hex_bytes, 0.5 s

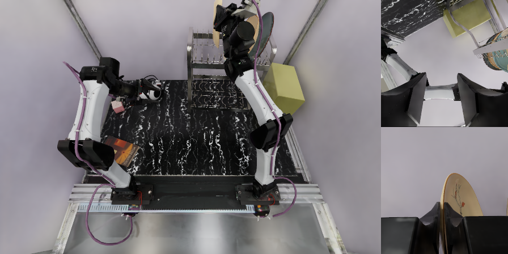R 107 287 678, -9 -47 88, 88 37 29, 7. L -153 510 451, 69 67 26, 9 -43 90, 47. Camera 853, -1 86 51, 100 1 0

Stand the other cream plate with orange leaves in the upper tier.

7B18228027FC80380DFFF800800800800800800785
